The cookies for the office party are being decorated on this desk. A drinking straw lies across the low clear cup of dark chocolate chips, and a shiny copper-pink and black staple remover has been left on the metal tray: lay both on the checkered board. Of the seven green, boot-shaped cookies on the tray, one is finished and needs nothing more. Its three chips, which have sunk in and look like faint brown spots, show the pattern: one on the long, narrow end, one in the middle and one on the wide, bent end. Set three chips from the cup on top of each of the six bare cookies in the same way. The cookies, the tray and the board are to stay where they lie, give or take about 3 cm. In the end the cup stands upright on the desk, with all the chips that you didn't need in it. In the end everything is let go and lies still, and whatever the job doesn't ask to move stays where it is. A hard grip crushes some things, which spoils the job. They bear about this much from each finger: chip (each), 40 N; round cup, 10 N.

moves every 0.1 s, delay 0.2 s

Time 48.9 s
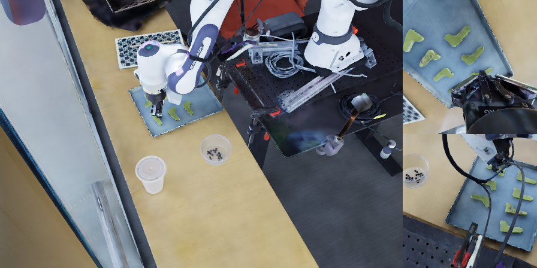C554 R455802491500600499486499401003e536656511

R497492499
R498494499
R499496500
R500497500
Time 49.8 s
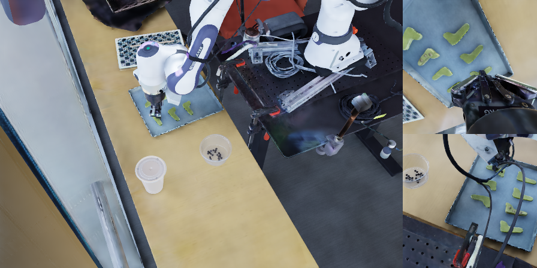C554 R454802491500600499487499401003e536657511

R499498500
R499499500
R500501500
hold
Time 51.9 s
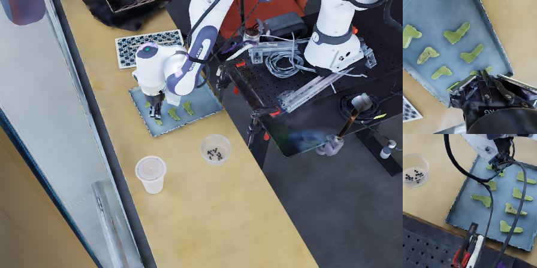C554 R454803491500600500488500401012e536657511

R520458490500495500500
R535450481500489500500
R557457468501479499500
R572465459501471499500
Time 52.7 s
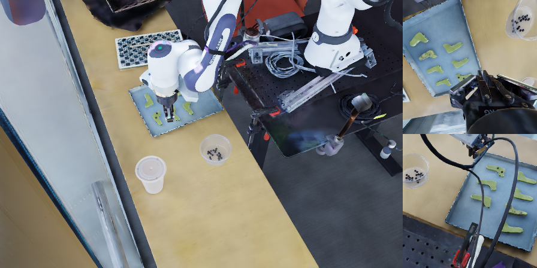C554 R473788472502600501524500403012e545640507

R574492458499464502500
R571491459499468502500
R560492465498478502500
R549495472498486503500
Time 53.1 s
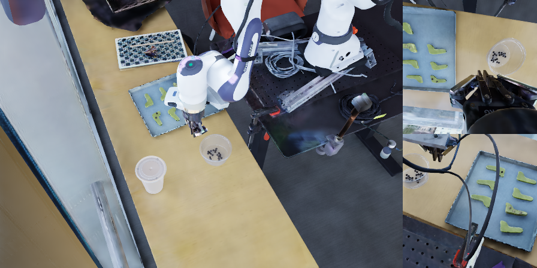C554 R495788457503600501559500419012e552635502

R533499484498493503500
R521502492499497503500
R510503499499499503500
R503503502499501503500
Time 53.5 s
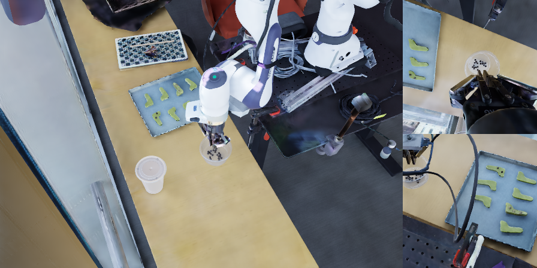C554 R508789448503600501569499427012e556633497

R500503503499501503500
R499504503499502503500
R499503502498502503500
R500503501498502503500
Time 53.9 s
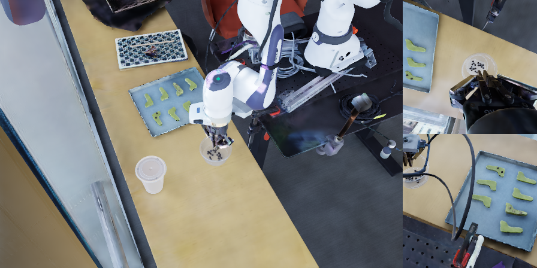C554 R509790448503600501569499428012e556633496

R500502501498501503500
R500501501499501503500
R500501501499501503500
hold
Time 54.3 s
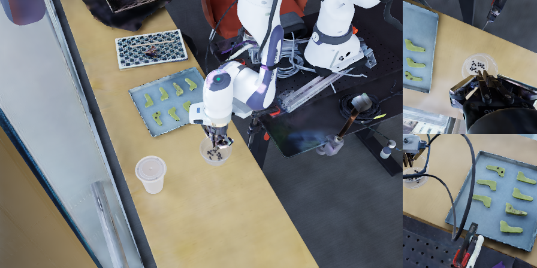C554 R509790448502600501569499428012e556634496

hold
hold
hold
hold
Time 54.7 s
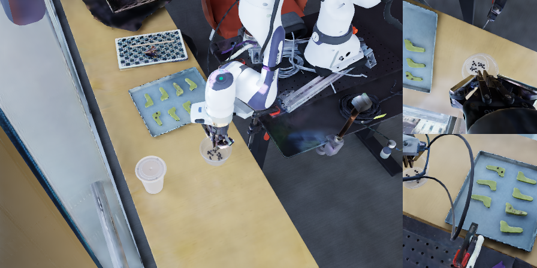C554 R509791448500600500569500427012e557634495

R499498501
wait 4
R503504503505495495500
R505509507511490490500
R507517509516486485500
R506524506517484483500
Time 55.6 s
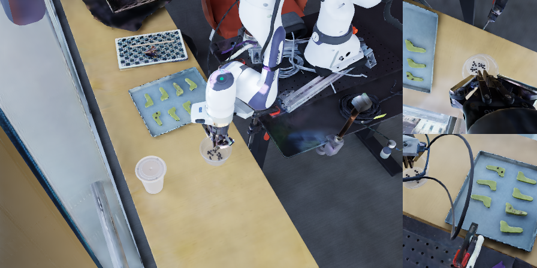C554 R510791450502600504570501429012e556634495

R504530501512487487500
R503535499507492491500
R503532498503495494500
R503526499502496495500
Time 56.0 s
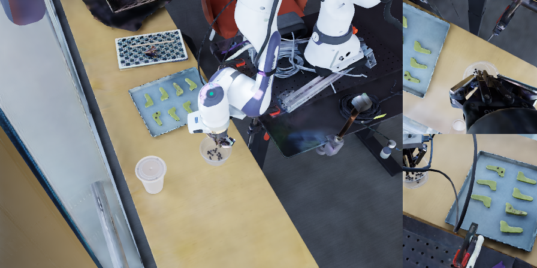C554 R512795453512598518578502437012e555638493

R501517498501497496500
R500510497500497497500
R499507496500498497500
R499506496500498498500
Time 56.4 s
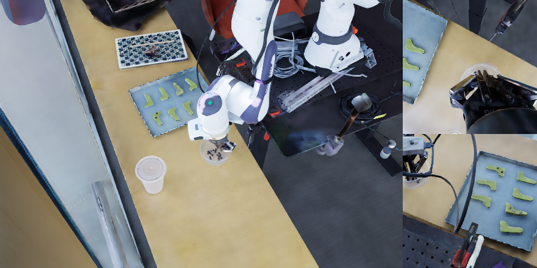C554 R513800454514597520579501438012e553643491

R500507497500498498500
R500509497500498497500
R500510497500498497500
R500510497
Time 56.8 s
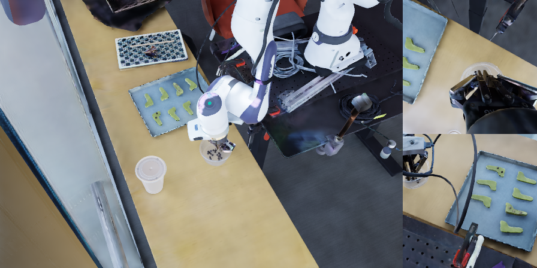C554 R512801453514597520579501439012e553643491

R501508498
R501507498
R501506498
R501505498
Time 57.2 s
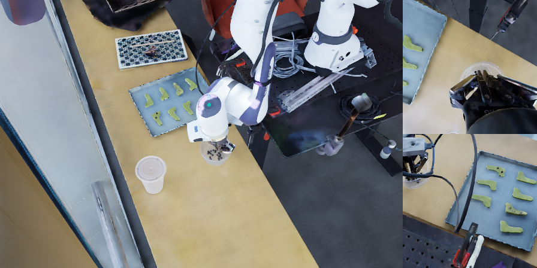C554 R512802453514597520579501439012e552644491

R501506498
R501507498
R501507498
R501507498
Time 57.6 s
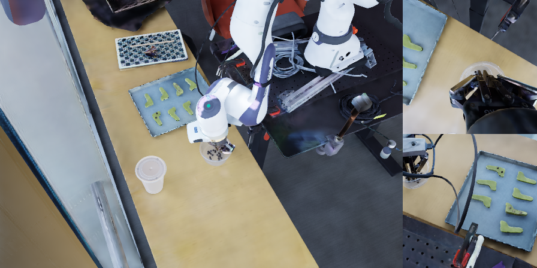C554 R512803453514597520580501440012e552645491

R501505499
R501504499
R501502499
hold
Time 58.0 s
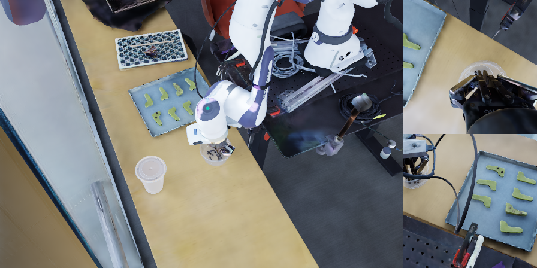C554 R512805453515597521580500440012e551647490

R501501499500501500488
R501501499500501500488
R502501499500501499492
R502501499500501499494
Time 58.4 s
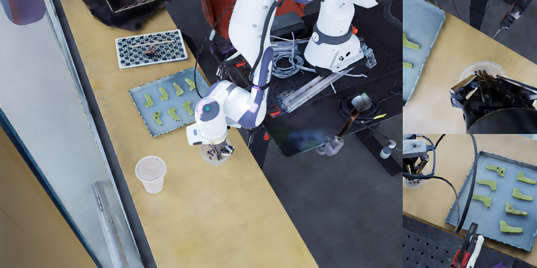C554 R512805453515597520580500440006e551647490

R502501499500501500494
R502501500500501500494
hold
hold
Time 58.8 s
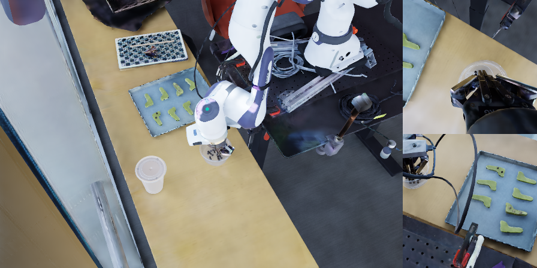C554 R512805453515597520580500440006e551647490

hold
hold
R501500500
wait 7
R502492501
R503485502
R502471502
R501456502
R484439511
R468426521499500501494
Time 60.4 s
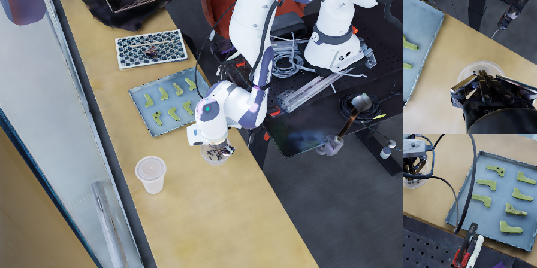C554 R513803452516597520580500440006e552645491

R445439538496503504494
R429458552493505505494
R420479562490507507494
R416493564488507509494
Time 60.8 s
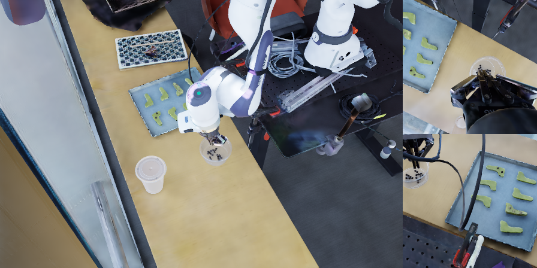C554 R500788457513598517577501436006e552638498

R413500560488507511494
R411503554489507511494
R417515544491504509494
R423527537494501507494
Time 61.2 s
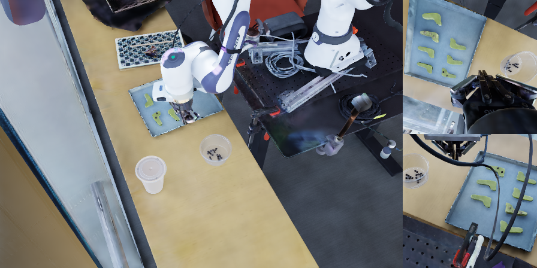C554 R476786477506600505569500428006e545639510

R444534522496499504494
R462538509497498503494
R476530499498497503494
R483520495498497503494
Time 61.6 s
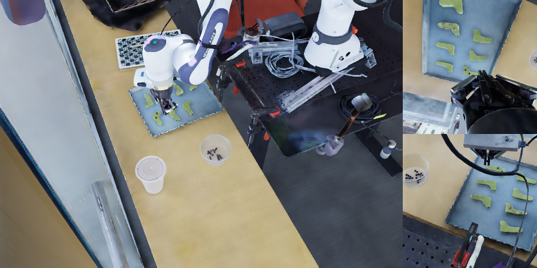C554 R460795488503600501566499425006e539647516

R485508495499497503494
R486500497499497503494
R486495499499497503494
R487494500499497503494
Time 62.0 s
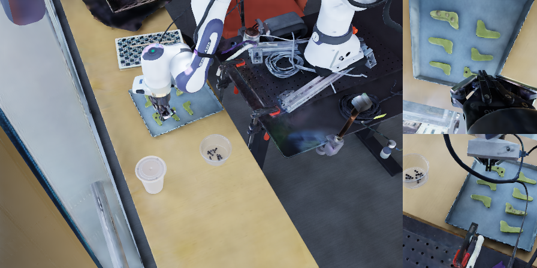C554 R459801487502600500566499425006e536653515

R489496501499497502494
R490498501499497502494
R491500501
R492502502
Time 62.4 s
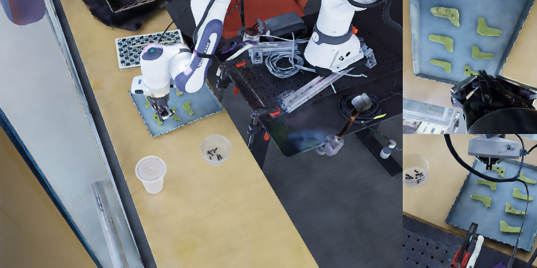C554 R458801487502600500567499426006e536654515

R493502502
R493501502
R493500502
R492499502
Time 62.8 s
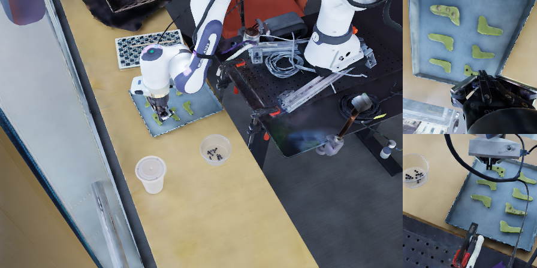C554 R458802487502600500567499426006e535655515

R492500502
R494501502
R496503503
R497504502
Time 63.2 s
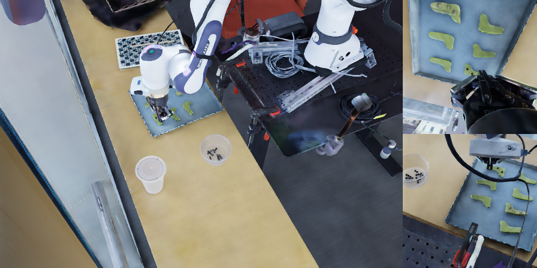C554 R457802486501600500568499427006e535655515

R497503502
R497502502
R497501502
R498500502
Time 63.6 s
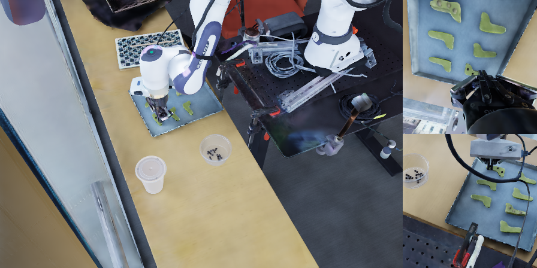C554 R457803486501600499568499427006e535656515

R498500502
R499500502
hold
hold
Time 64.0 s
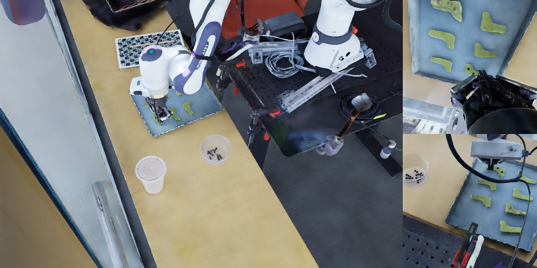C554 R456803487500600499568499427006e535656515

hold
hold
R500500500500500500514
R500500500500500500510
R500500500500500500509
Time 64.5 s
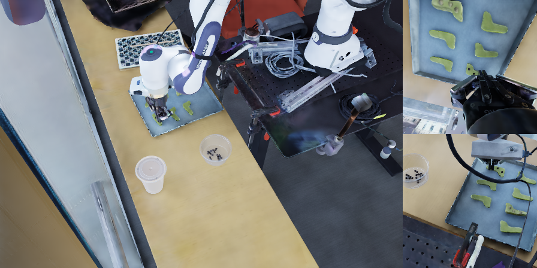C554 R456803487500600499568499427007e535656516

hold
R501493500
R502486500
R503477500
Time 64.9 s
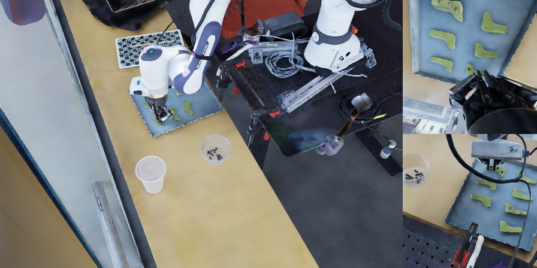C554 R456803487500600499568499427016e535656516

R504469499
R517457490501498499495
R531449481501497499495
R552454466501494498500
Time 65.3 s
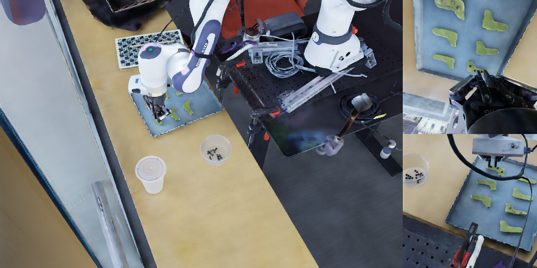C554 R454798486498600499569500427015e536653515

R568461455502491497500
R577473449502490497500
R579482448502489498500
R577488450502489500500
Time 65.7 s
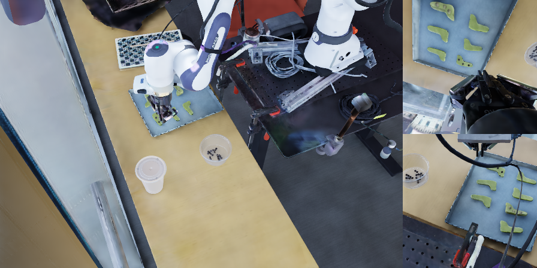C554 R466789473500600498575499434011e542644511

R574490453502489500500
R570490456502491501500
R566489458502493501500
R554491467502496501500
